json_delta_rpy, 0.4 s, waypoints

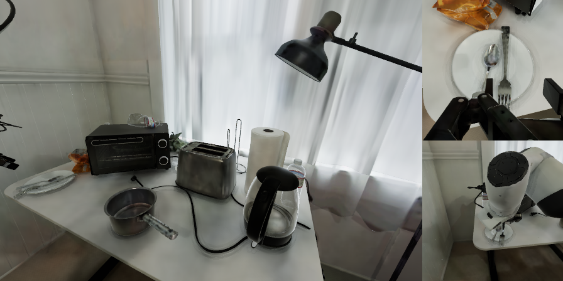R 328 555 142, 63 -18 -75, -26 -96 1, 58. Camera 47 -302 460, 89 31 -34, 34 -94 4

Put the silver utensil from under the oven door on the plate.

{"arm": {"position": {"x": 1.0, "y": 2.9, "z": 0.2}, "rotation": {"roll": 0.1, "pitch": 0.0, "yaw": -0.1}, "grip": 0.70}}
